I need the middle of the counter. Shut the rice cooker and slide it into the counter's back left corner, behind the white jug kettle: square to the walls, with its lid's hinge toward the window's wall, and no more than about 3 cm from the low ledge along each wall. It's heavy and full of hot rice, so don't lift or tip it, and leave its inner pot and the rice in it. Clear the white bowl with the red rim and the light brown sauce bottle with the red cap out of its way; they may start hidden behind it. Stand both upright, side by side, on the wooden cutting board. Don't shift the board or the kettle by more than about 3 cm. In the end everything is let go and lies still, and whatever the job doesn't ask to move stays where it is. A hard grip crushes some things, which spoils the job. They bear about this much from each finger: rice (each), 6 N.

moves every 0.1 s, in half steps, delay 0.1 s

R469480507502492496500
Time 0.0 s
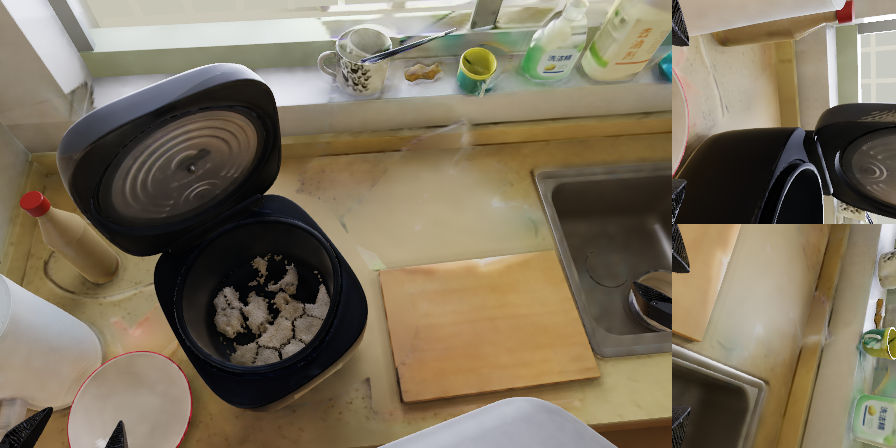C561 R612659323462556574589498546093e588657219 L420666276516529594599500483093e443614142

R439460513507482493500
R404434520511472487500e538488497
R387422524512468483500e558482505
R376422521512464481500
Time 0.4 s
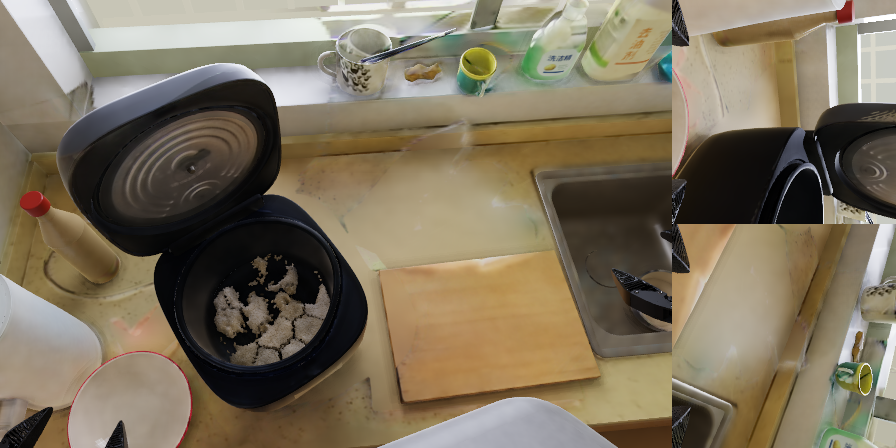C561 R595648327455555570579488560093e593655221 L420666276516529594599500483093e443614142

R373422525512464483500
R375418525513464483500e569464566
R375416525514464481500e574450579
R378420524512462479500
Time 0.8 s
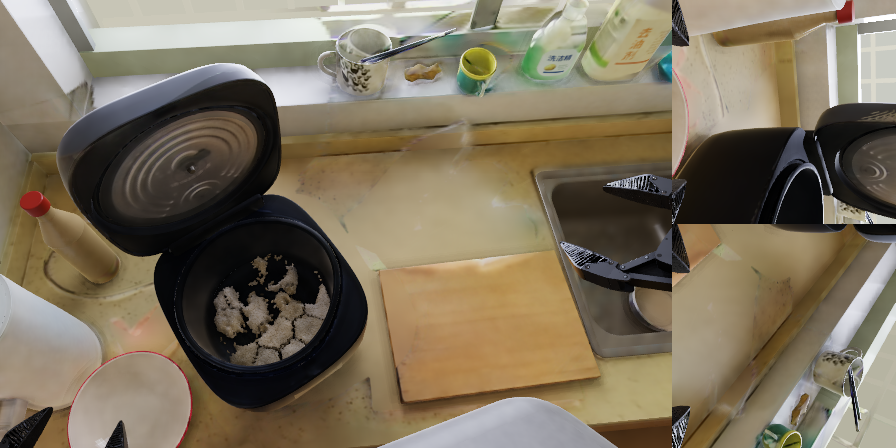C561 R570632332445556562560474576093e604648233 L420666276516529594599500483093e443614142

R373418525514462481500
R373420525516462481500
R374422523516460481500e516420618
R372424523514458481500e504412617
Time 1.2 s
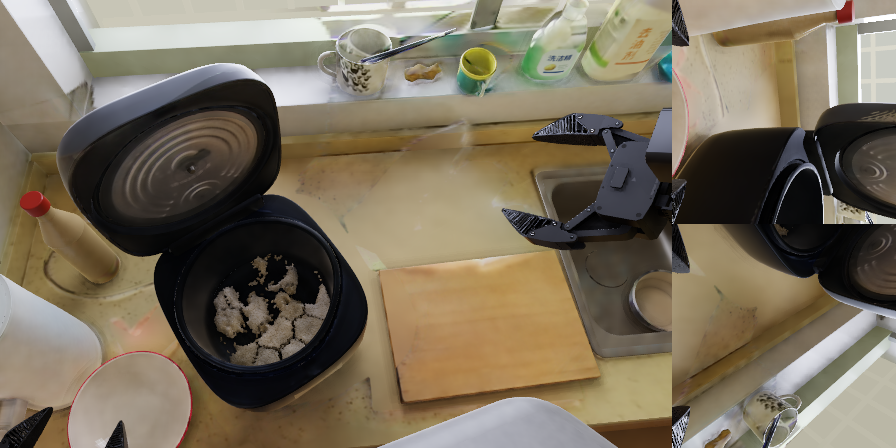C561 R544616337436558551532460586093e609635255 L420666276516529594599500483093e443614142

R375426525516460479500
R371434525513468483500
R366438523509474487500
R360446520509474487500
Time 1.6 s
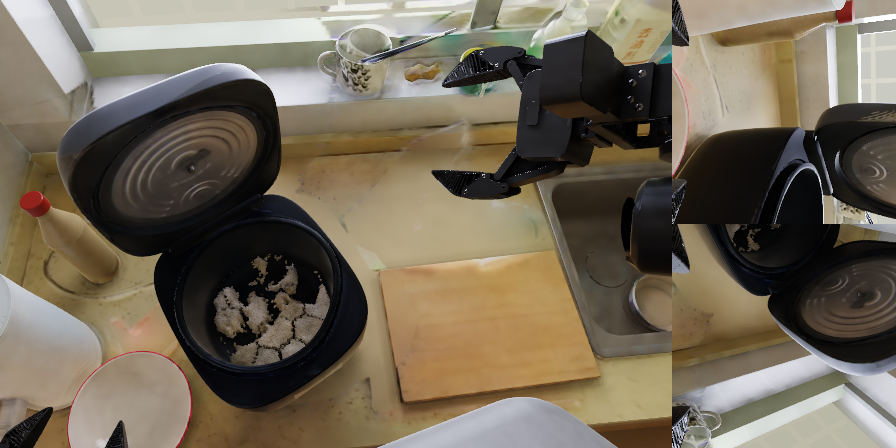C561 R521605341433561541509451587093e604621274 L420666276516529594599500483093e443614142

R360454518511472485500
R360464516511470485500e418428561
R362468518511470485500e415428551
R392476515509478487500
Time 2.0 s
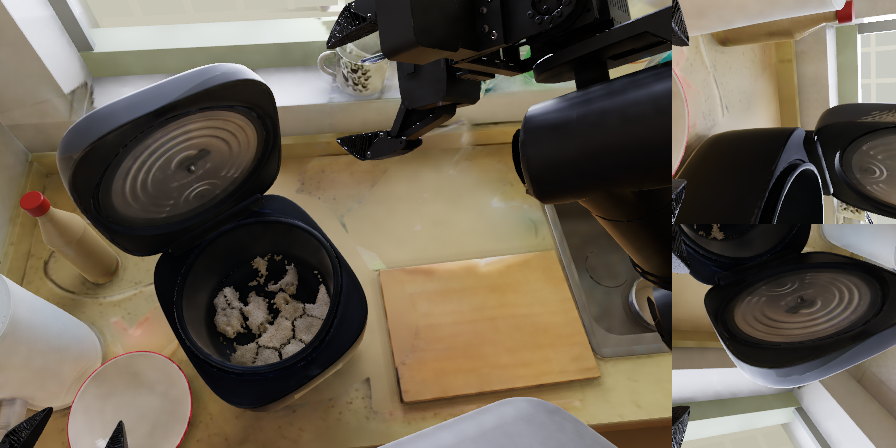C561 R492596345431565532486445582093e588608289 L420666276516529594599500483093e443614142

R419482511507484491500
R461490507502492496500
R490496503
hold
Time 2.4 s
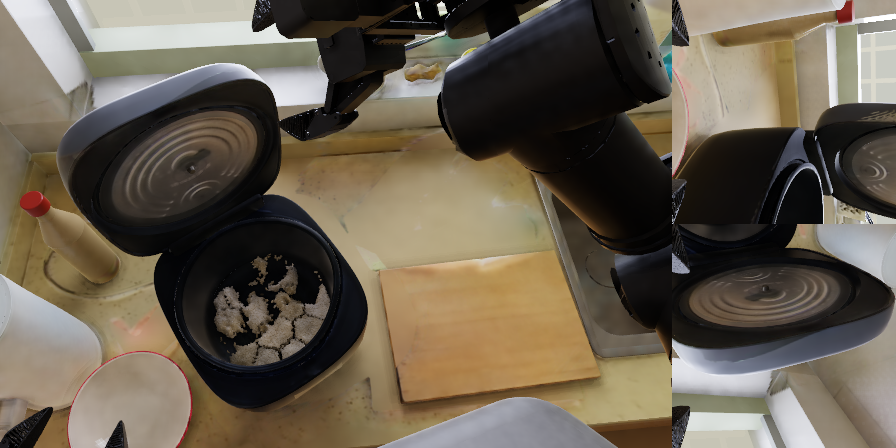C561 R478594346432568527475443578093e577600293 L420666276516529594599500483093e443614142

hold
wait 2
R479520508
R459540515
R448560518
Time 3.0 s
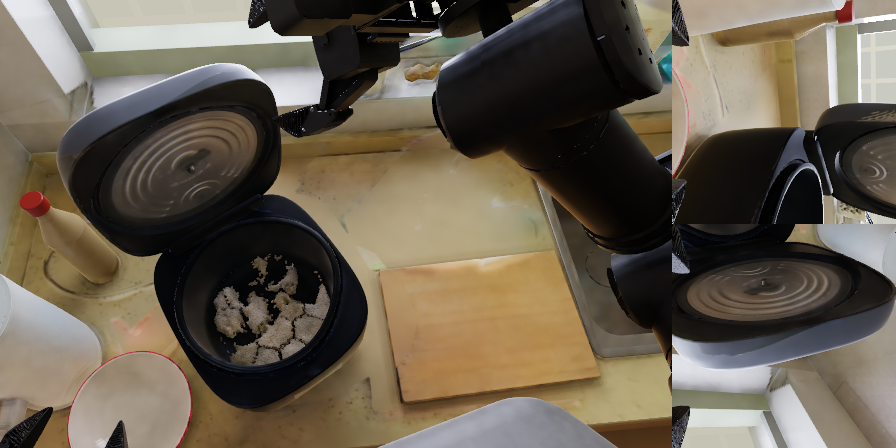C561 R475596348431567528475443578093e575601293 L420666276516529594599500483093e443614142

R446562519
R463550509502500500500
R480536496504498502500e510512497
R504522478509498507489e543526490
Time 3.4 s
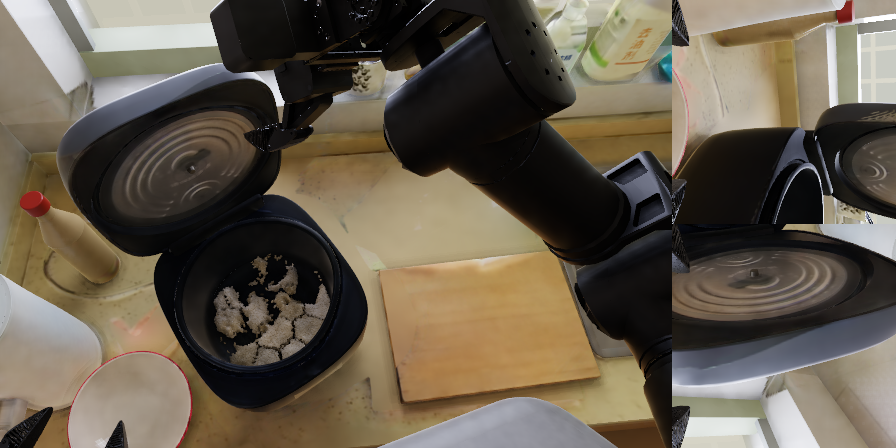C561 R466605350430566528476441577093e573607292 L420666276516529594599500483093e443614142

R525516464515496509489
R539518439519492518488
R549526424520490522493
R558544409520482522492
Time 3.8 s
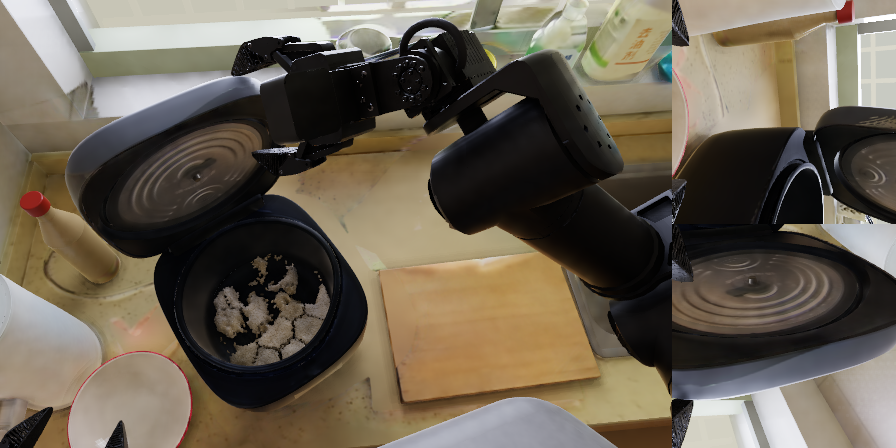C561 R473607340422552534480428566080e588617283 L420666276516529594599500483093e443614142

R567552403522476522494
R572572410523478516494
R568586413521478510500
R561594423526476506500e588518383
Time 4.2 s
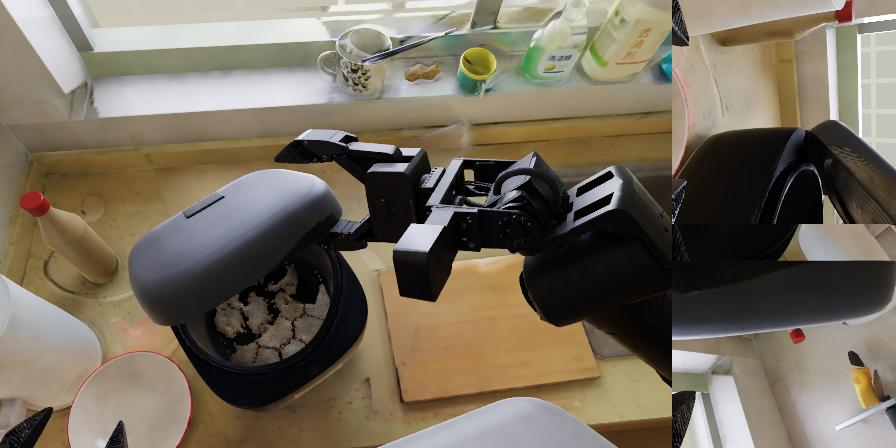C561 R485618320410535526480414547074e609630262 L420666276516529594599500483093e443614142

R558602433528478504500e571502398
R553606448524484502500
R548600460522488498500
R538580473520492498500
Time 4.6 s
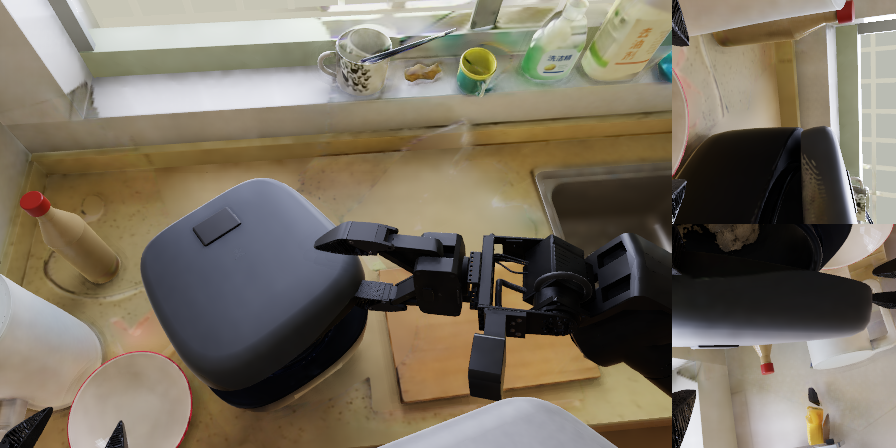C561 R494635309406528519477406526073e622630246 L420666276516529594599500483093e443614142

R534568479518494498500
R535544485512498499500
R541530487506500499500e521484470
R551514486506500499506
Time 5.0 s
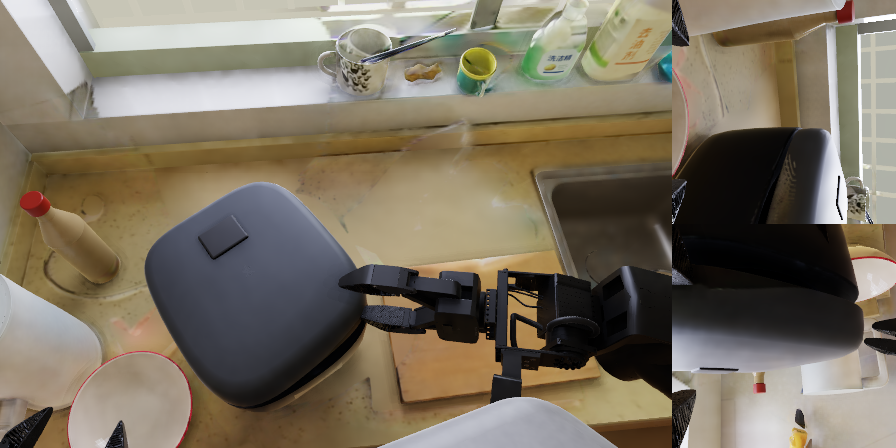C561 R501646305406527519475404514073e627627239 L420666276516529594599500483093e443614142

R562508483504502500506
R554508481486508501500
R538514475468514501496
R531518465451522504486
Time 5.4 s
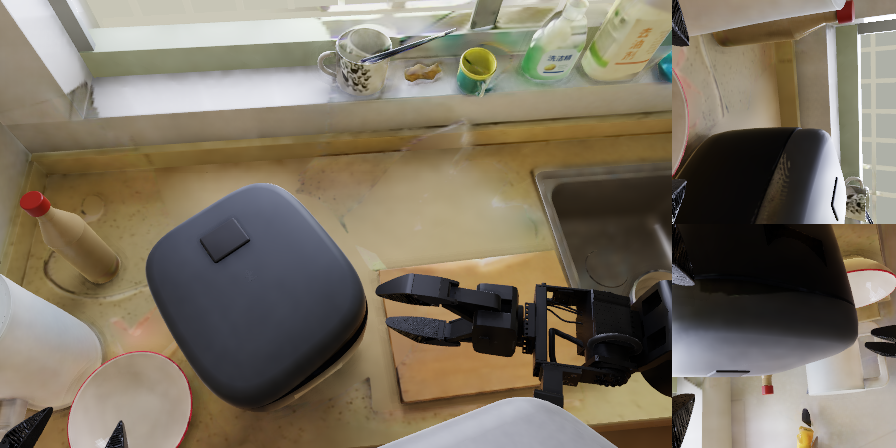C561 R512647302406527522478405520078e634617233 L420666276516529594599500483093e443614142

R530524454437526505487
R517536445433526504481
R505546446433528504487e516458477
R491548447431528506480e503502470
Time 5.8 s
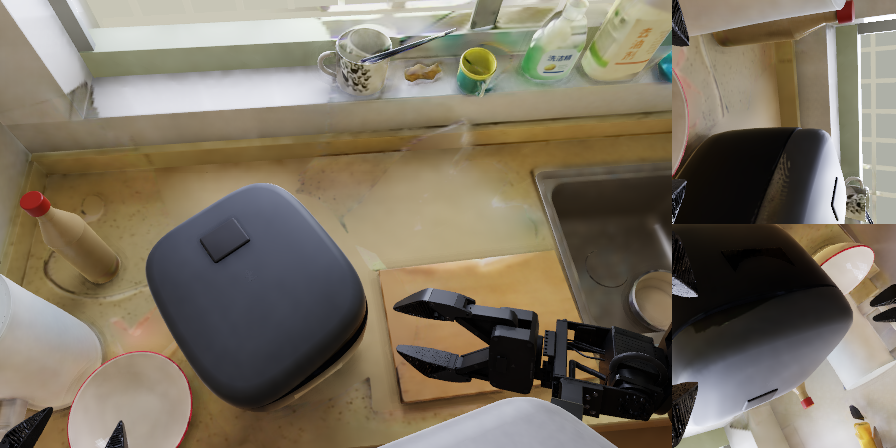C561 R517652295410534528490422562060e640605228 L420666276516529594599500483093e443614142

R482546454431530508485
R472546457433530508479
R466552455433528508485
R459550458435530510479
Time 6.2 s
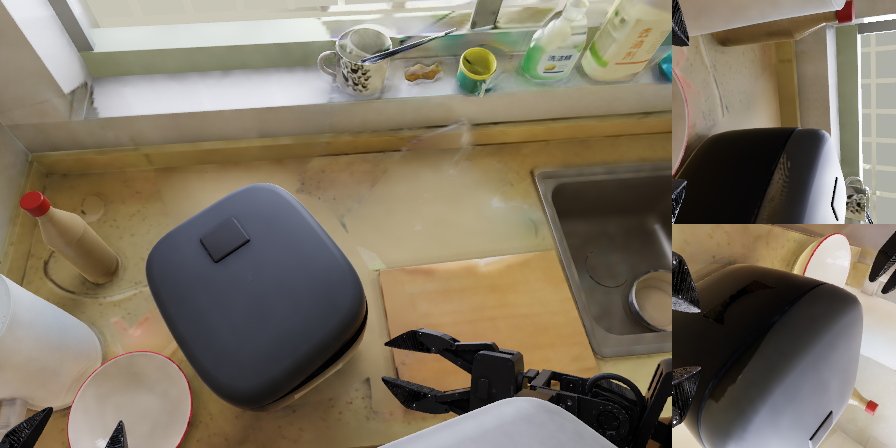C561 R514665286416546528514469594034e637614221 L420666276516529594599500483093e443614142

R455550462437530511485
R455546466437528511480
R456544472437530511486e422600469
R459542486449526508489e418590475
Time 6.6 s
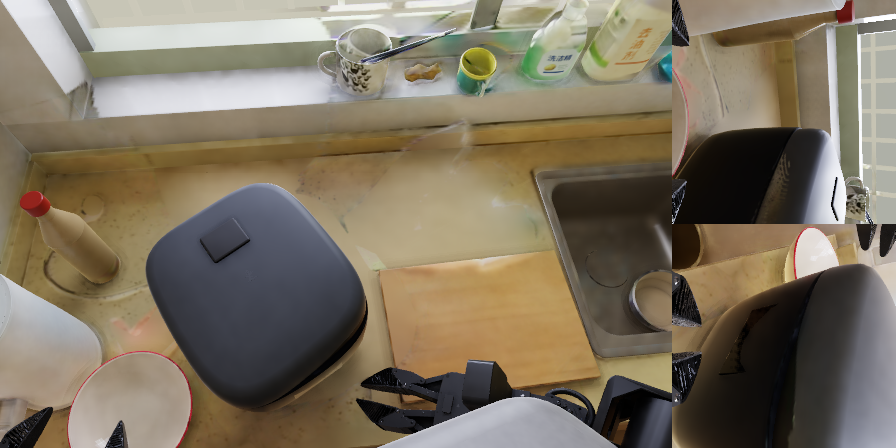C561 R506678278419554522536517592011e626631216 L420666276516529594599500483093e443614142

R460538497459522507495
R457542508463518505500
R453546514463518505500
R458542518469516505496
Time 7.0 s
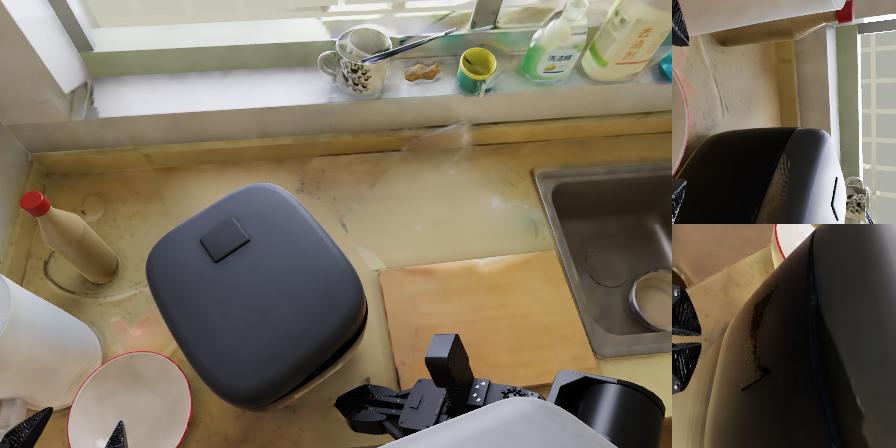C561 R497687279420557518548543576004e610646213 L420666276516529594599500483093e443614142

R463534515473512506500
R481520508484506501500
R493504507
R501498506
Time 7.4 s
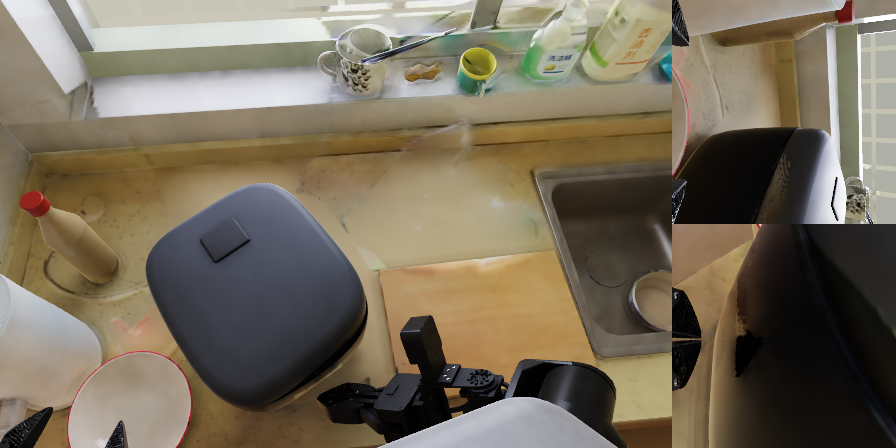C561 R492691280420557515551553568000e600652215 L420666276516529594599500483093e443614142

hold
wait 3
L501496508502498498500e500506502
L507484531508496495500e497520510
L517468562519492490500e494540522
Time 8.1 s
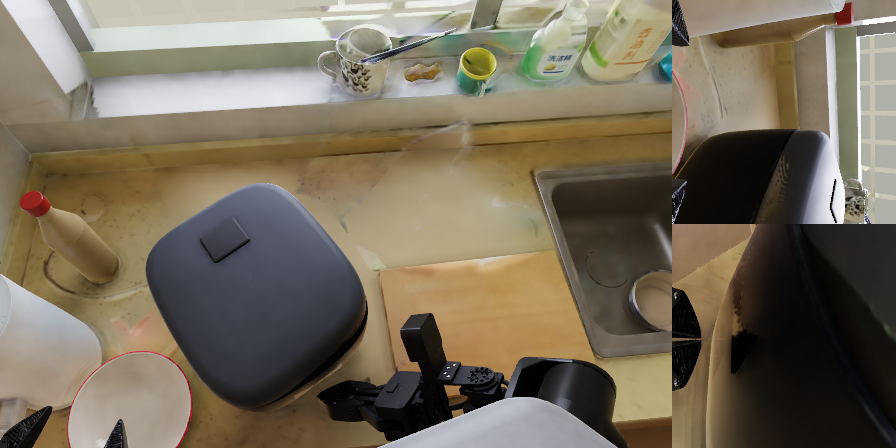C561 R493691281420558515551553568000e600652215 L420665277515528595599499485093e443616142

L527448589528488482500e493560534
L535432603532484475500e492572545
L542418614535484471500e489582559
L554402619535486467500e488586573
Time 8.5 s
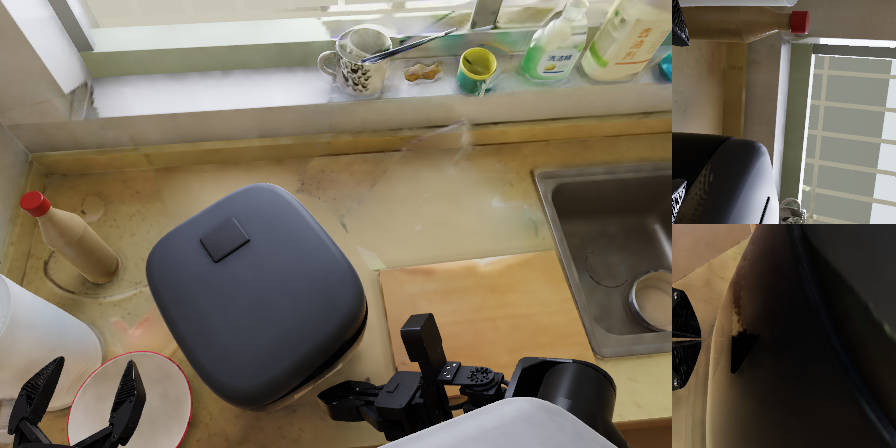C561 R493691281420558515551553568000e600652215 L424655295506508599599488495093e442627150

L560392618533488463500e487586585
L571386608531492463500e486582595
L576386597527494462500e485574603
L583388583523498462500e483564607
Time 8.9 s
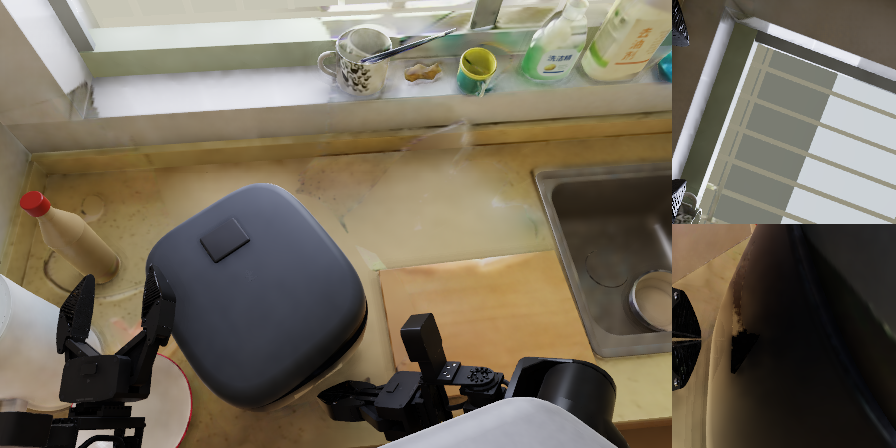C561 R493691281420558515551553568000e600652215 L434634317494487599593463501093e439644167

L588396570519502464500e483552607
L590406554513506469500e485540603
L587418542508508475500e486530595
L578430531508510481500e489520585
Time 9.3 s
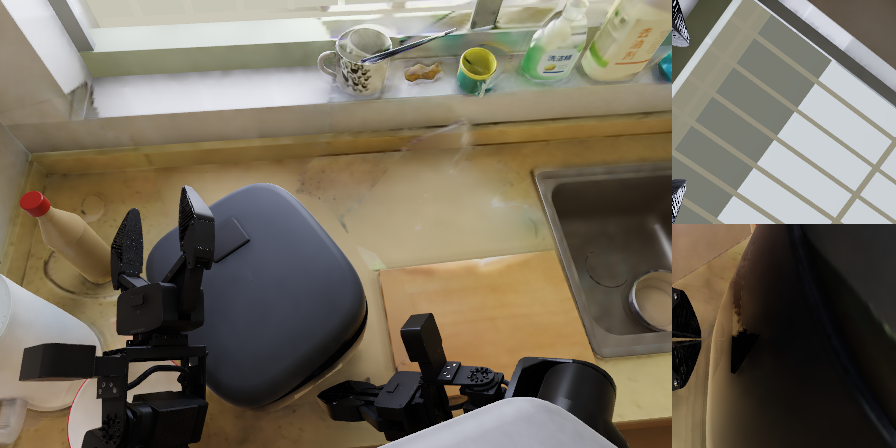C561 R493691281420558515551553568000e600652215 L451614332489479597580440496093e436654189

L567446520505510484500e490512569
L551462512501506490500e492508551
L534474507500504496500e495504534
L516486501e497502514
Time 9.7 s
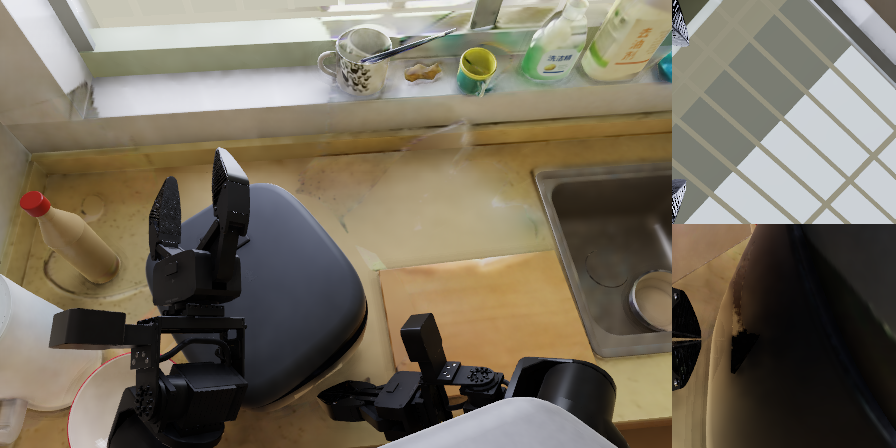C561 R493691281420558515551553568000e600652215 L460606335491478597575434492093e434656200

L504498500
hold
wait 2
L474518500490492505500
L446536497477484510500
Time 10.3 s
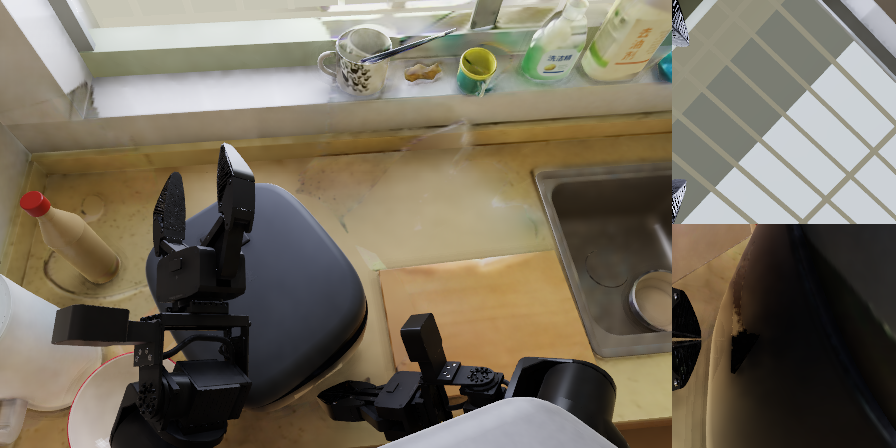C561 R493691281420558515551553568000e600652215 L461606335491480597575434493093e433656201

L412548494466474517492
L392558495460470523492
L384558496458468524488
L382554496458466524492
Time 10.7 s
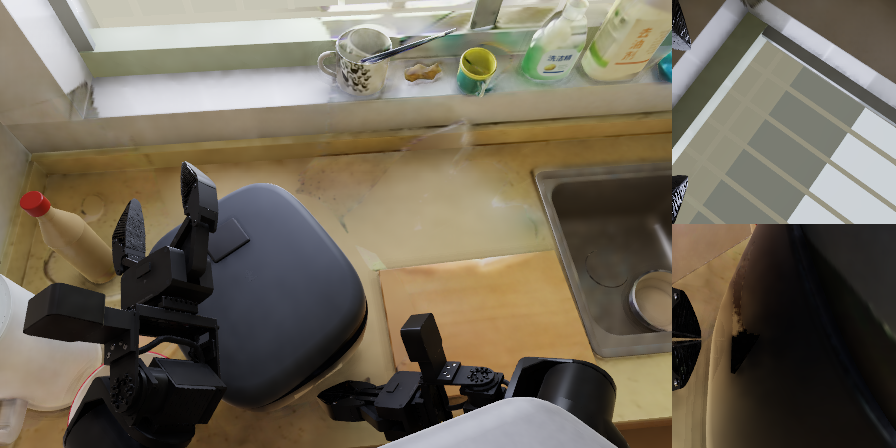C561 R493691281420558515551553568000e600652215 L443620334474505596581447525087e427654202

L384552496458466524490
L382556498458466524493
L382556498458466524490
L384556498458466522493
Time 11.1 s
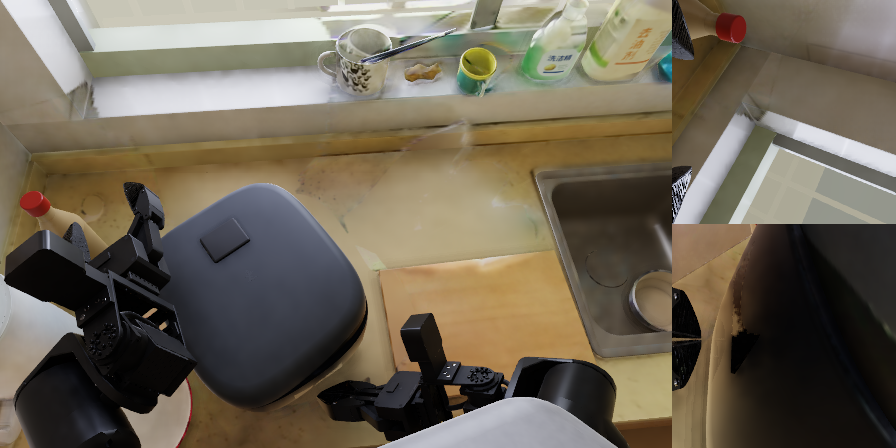C561 R493691281420558515551553568000e600652215 L420634333449528581578475558076e422652211

L408544500466474519493
L428534502475480514495e525508540
L462518501487490507500e530512521
L488504499
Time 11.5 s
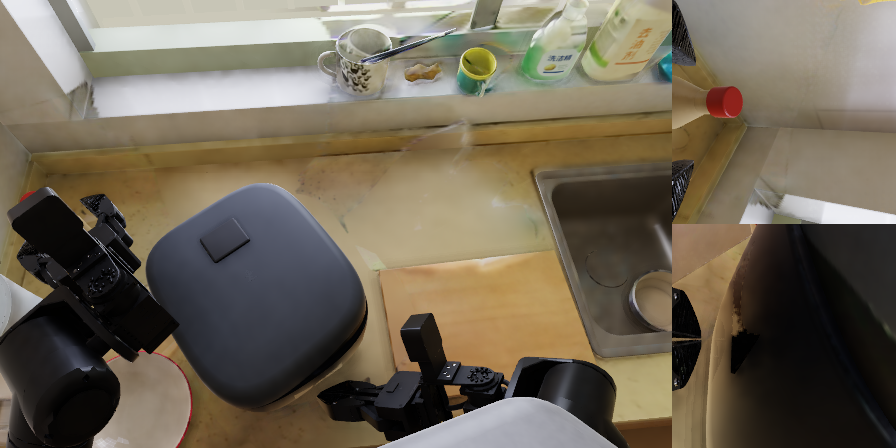C561 R493691281420558515551553568000e600652215 L403643332432537564568500573068e421651220

L496498500
hold
hold
L483506513
L466514523
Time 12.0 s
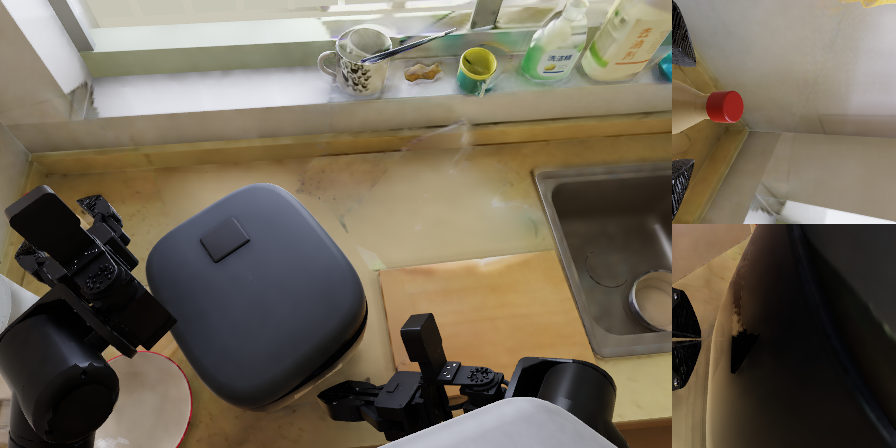C561 R493691281420558515551553568000e600652215 L402644333432538563568500573068e423652221

L451520530e509502513
L449524536e513502517
L457524532
L462518527
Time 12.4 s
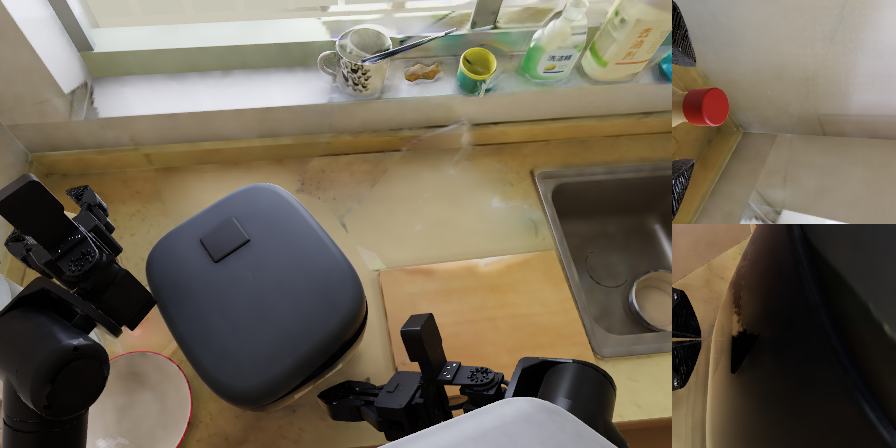C561 R493691281420558515551553568000e600652215 L394648339432538563568500573068e423652223

L466514525
L470514524
L483508513500498500460e505500510
L494502503500498500460e510504505
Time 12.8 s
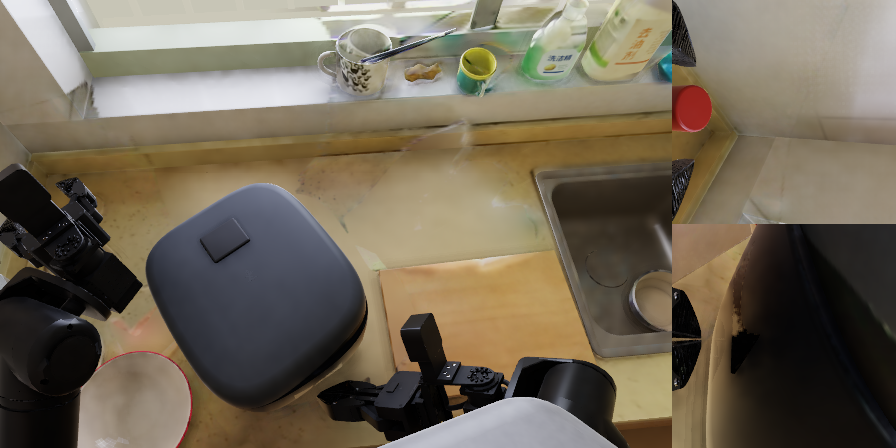C561 R493691281420558515551553568000e600652215 L387651344432538563568500574064e422651225

L500500500500500500460
L498500500500500500460
L500500500500500500470
L500500500500500500471
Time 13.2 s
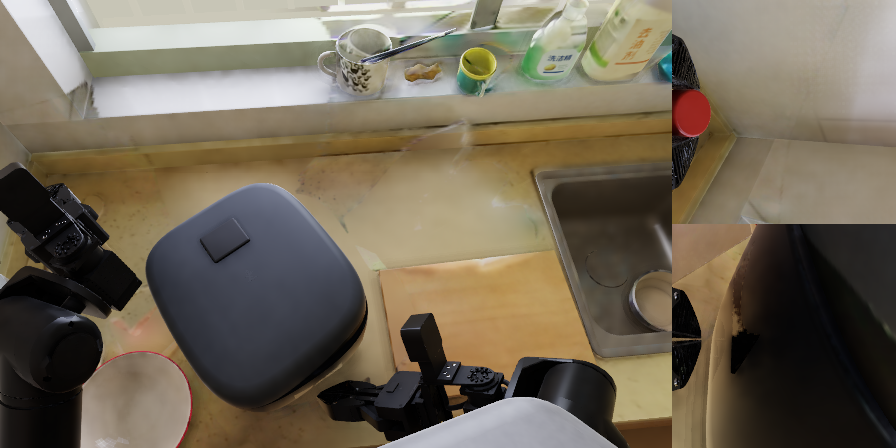C561 R493691281420558515551553568000e600652215 L387651344431538562567500574031e423651226

L500500500500500500471
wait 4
L504476502
L507450507
L521432516502502500490
L528422522506504501490
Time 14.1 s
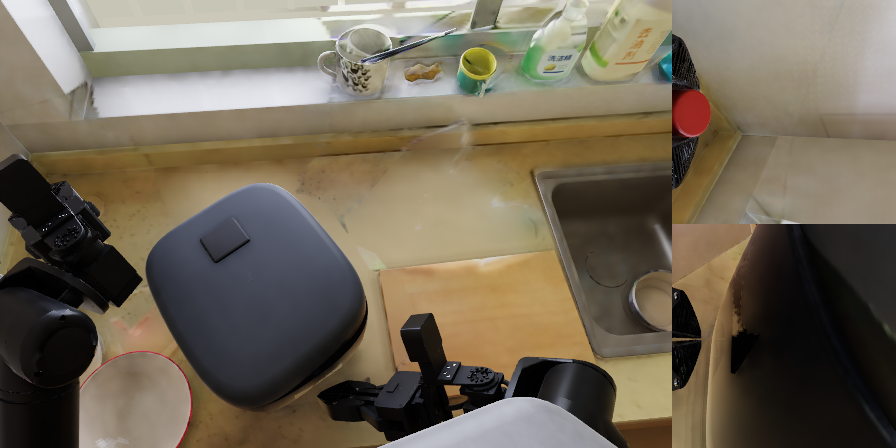C561 R493691281420558515551553568000e600652215 L390646345432540562568502573030e424650230

L546442530506512501490
L555458535506516501490e522498530
L578468545504522500490e527498534
L596464554504526500490
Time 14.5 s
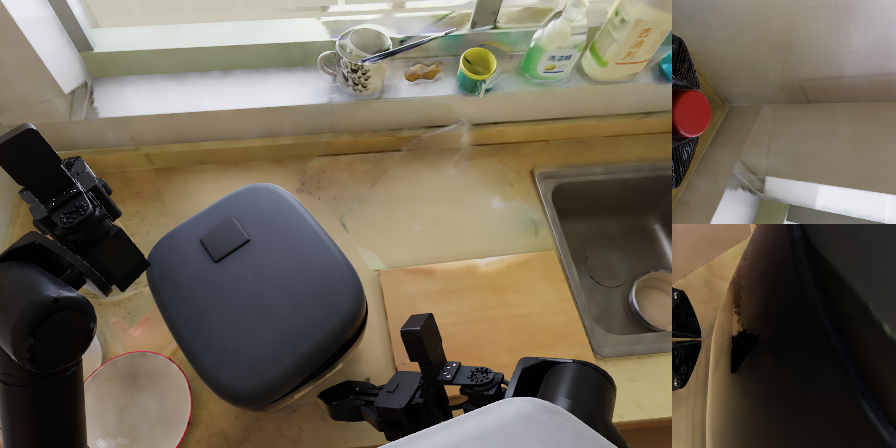C561 R493691281420558515551553568000e600652215 L399640351438539568574501567030e426649236

L611462562504530500490
L613464564504530500490
L617464562504532500490
L617464562504532500490
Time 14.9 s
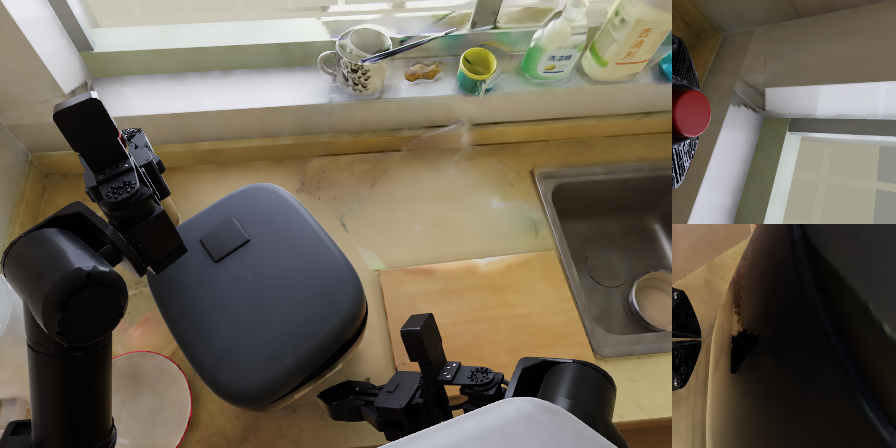C561 R493691281420558515551553568000e600652215 L421635363455539580587500549030e430647245

L617466558504532500490
L622466553504534500490
L625470545502534500490e496468542
L625470541502534500490e494464542
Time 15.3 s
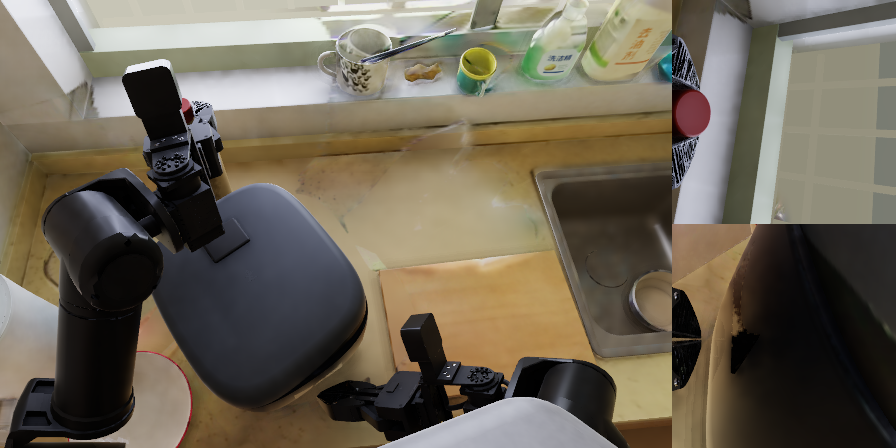C561 R493691281420558515551553568000e600652215 L450631374479539589597500523030e433642254

L624474533504532500490
L624476525504528500490
L631482513504528500490
L634482504504530498490
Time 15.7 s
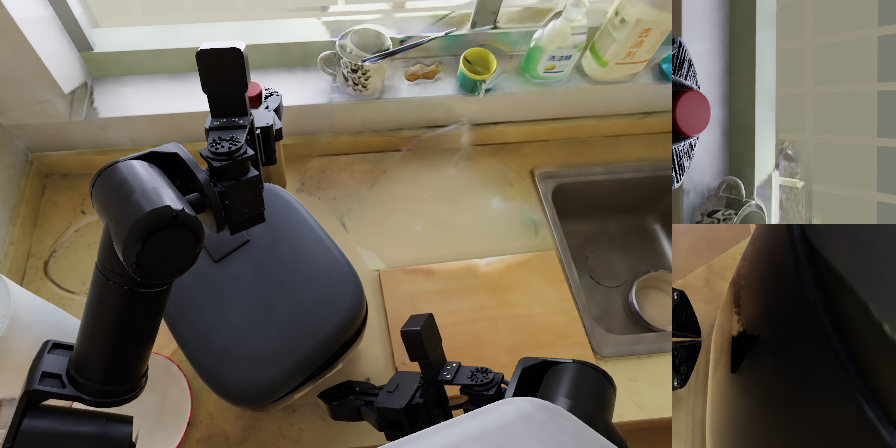C561 R493691281420558515551553568000e600652215 L476630379499539592600500501030e435637261

L631488491504530498490e506480523
L630490481504530500490e500480520
L623496466504532502490
L618498454504534500490
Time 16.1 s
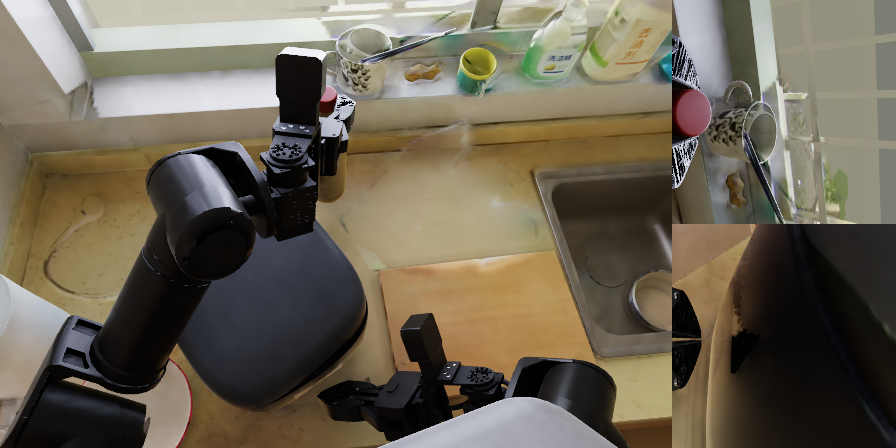C561 R493691281420558515551553568000e600652215 L502631375520539590598500478030e437635264

L614498438504534498490
L603500427504532498490
L590506413502530498490e481504488
L580510405502530498490e473504486
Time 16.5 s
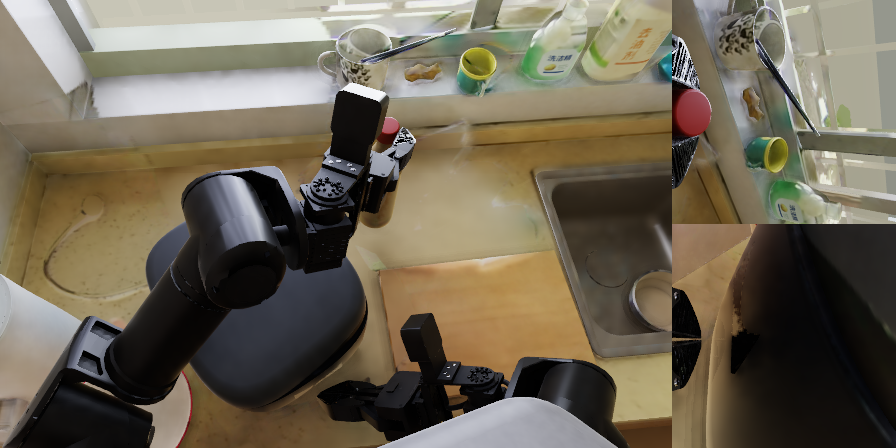C561 R493691281420558515551553568000e600652215 L521634362539539584591500458030e437636262

L571510402504530498490
L569510398502530498490
L556506414502524498490
L546502432502518498490
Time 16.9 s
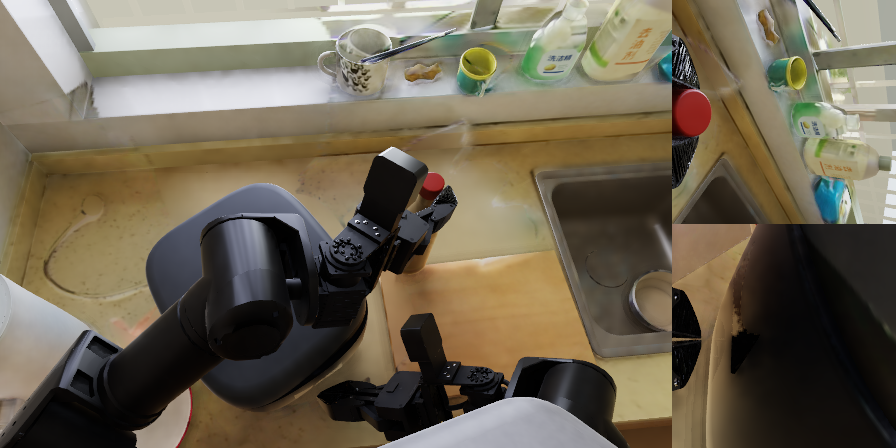C561 R493691281420558515551553568000e600652215 L537639340558539572578499438030e433638259

L532504451504514498490
L530506456502514498490
L516516475502506498490
L511522489
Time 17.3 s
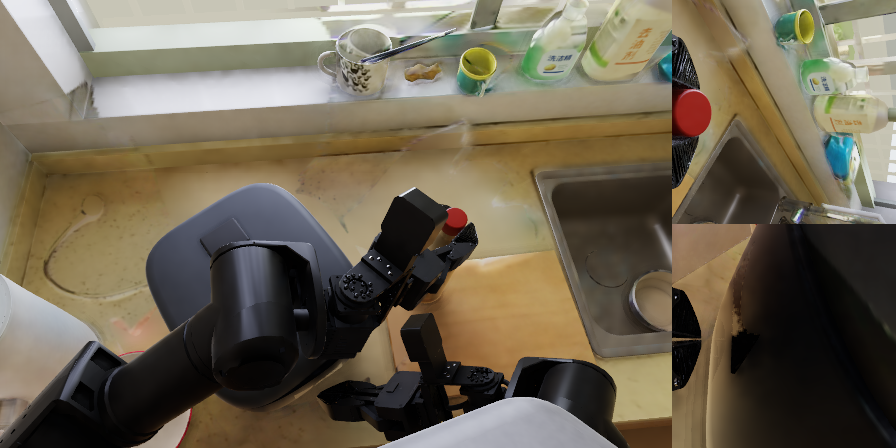C561 R493691281420558515551553568000e600652215 L543642331563539567573500431030e431640256

L504522496
L504516498
hold
hold
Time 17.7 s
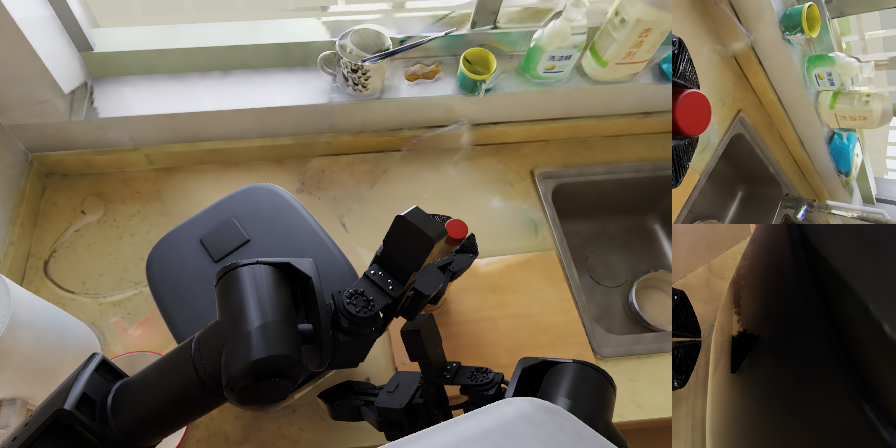C561 R493691281420558515551553568000e600652215 L543646331564537567573500431030e431641254

hold
hold
L500502500
L500504500
L500504500500500500537
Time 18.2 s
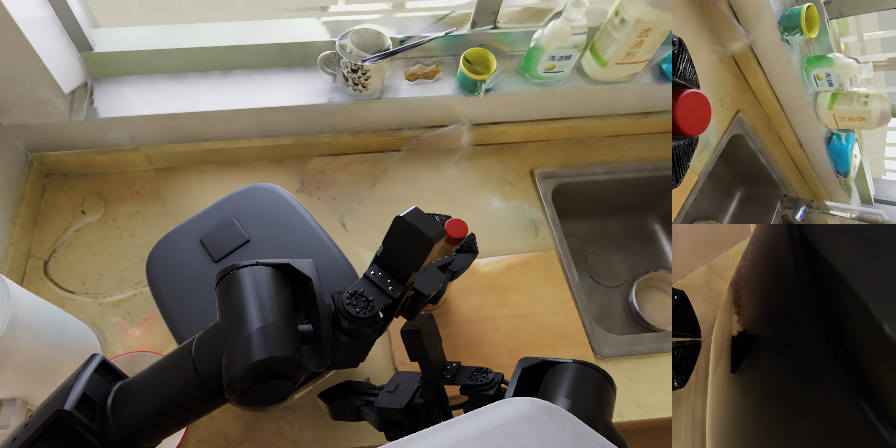C561 R493691281420558515551553568000e600652215 L543646331564537568573500432030e430641254

L500504498500500500537
L500504498498500500534
L500506498498500500517
L498504500500500502505
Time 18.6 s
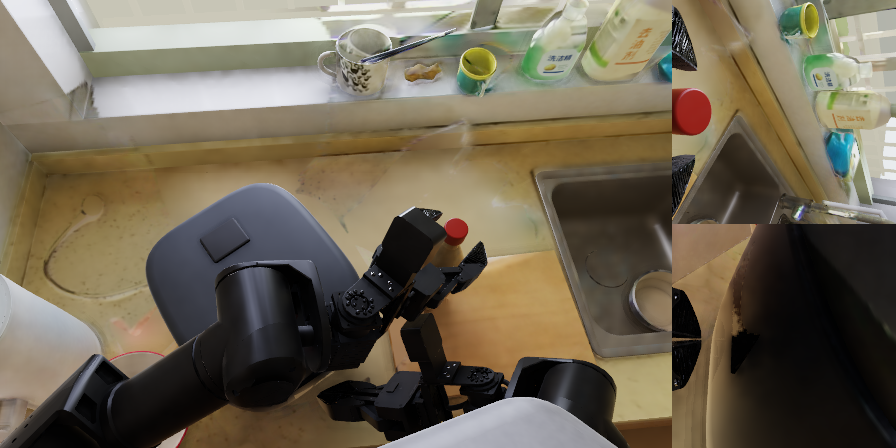C561 R493691281420558515551553568000e600652215 L543646331564537568573500431066e430641253

hold
hold
hold
L483482483
L467462467
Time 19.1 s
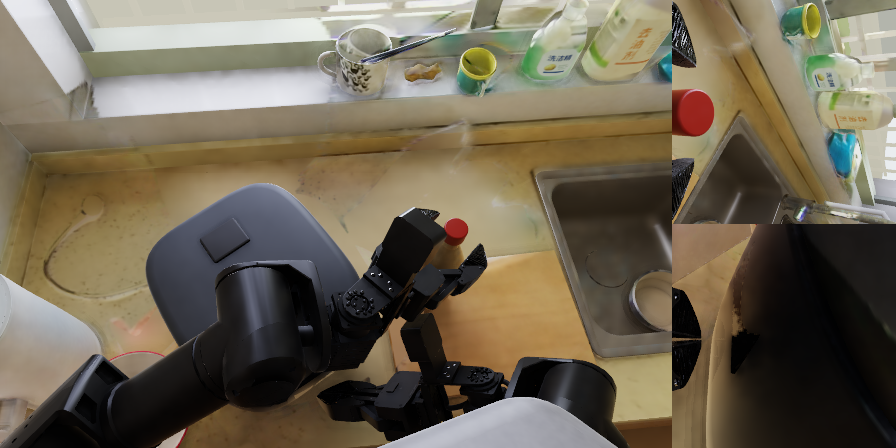C561 R493691281420558515551553568000e600652215 L542646329564538567573500431067e428641253

L445440465506500499513
L433432466510498499513
L438442477510496501524
L449452486510496499518
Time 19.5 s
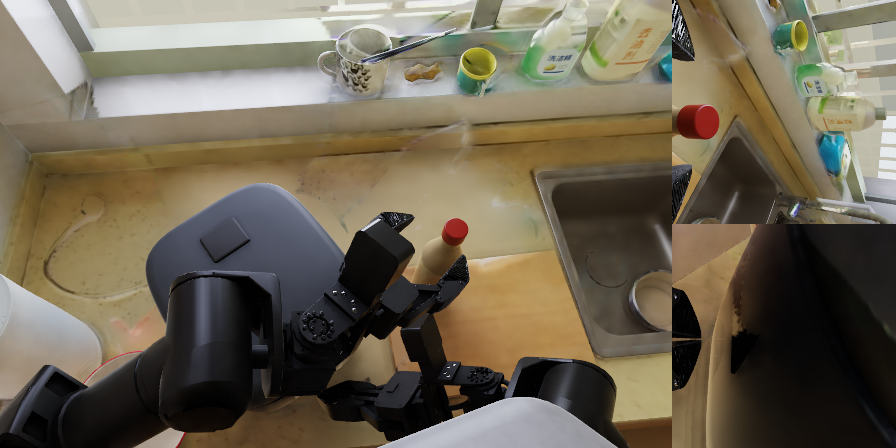C561 R493691281420558515551553568000e600652215 L532635323563535569573502432078e422639250

L470474493508498499512
L490492497502500500505
hold
hold
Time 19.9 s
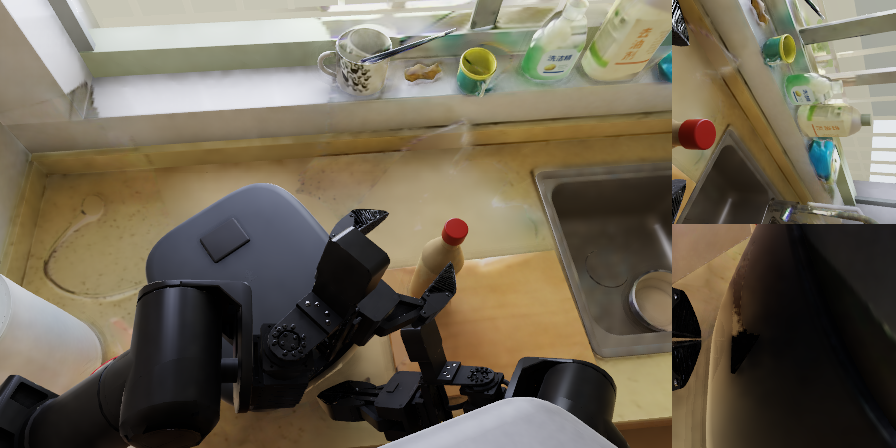C561 R493691281420558515551553568000e600652215 L527631321563533571574504432093e417638248

hold
hold
L497494506502498498500e500502498
L494484518504498496500e502504496
L491468529507496491500e504506494
